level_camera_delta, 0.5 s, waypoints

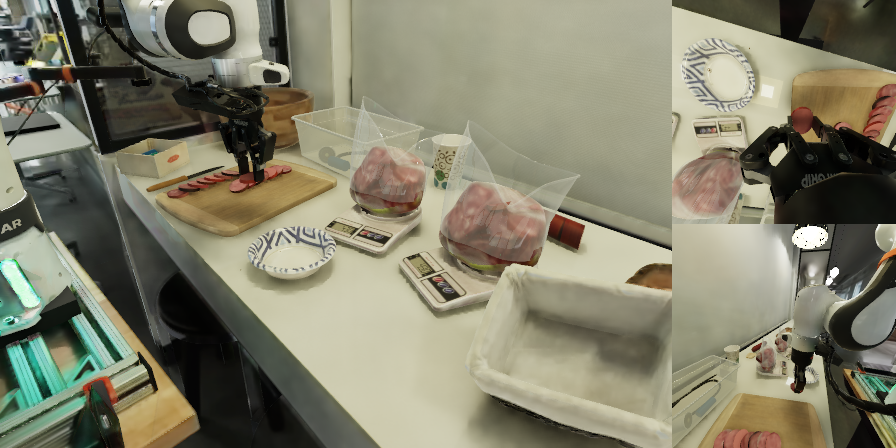R -176 304 799, -1 100 1, -77 -1 64, 42. Camera 416, -2 47 88, 100 3 0

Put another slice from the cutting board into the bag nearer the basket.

R587452348504499507460
